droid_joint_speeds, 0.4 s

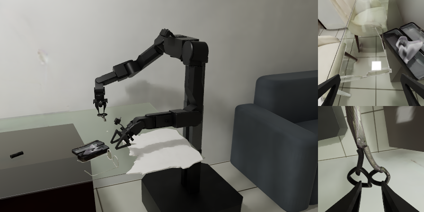R joints -40 39 44 -51 -7 70 39, 550 -387 27, -1 0 -100, 98 -21 -1, 32. L joints 7 -9 0 85 0 -1 -35, 613 273 90, 83 9 -55, 1 -99 -15, 99. Torso joints 20. Base. Camera 923 1632 805, -36 -87 -34, -92 38 0

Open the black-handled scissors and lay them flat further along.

[0.00, -0.01, 0.00, 0.01, 0.00, -0.03, -0.03, 0.68, 0.00, 0.00, 0.00, 0.00, 0.00, 0.00, 0.00, 0.01, 0.000, 0.000, 0.000, 0.000]
